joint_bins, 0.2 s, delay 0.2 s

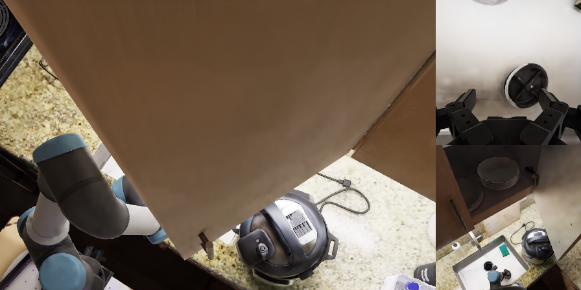R joints -208 -64 140 -175 -102 -39, 413 -124 59, 5 -26 -97, 18 -95 26, 85. Camera 131 -411 1825, 26 15 -95, 51 -86 0

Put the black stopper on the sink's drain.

128 128 128 128 128 128 255
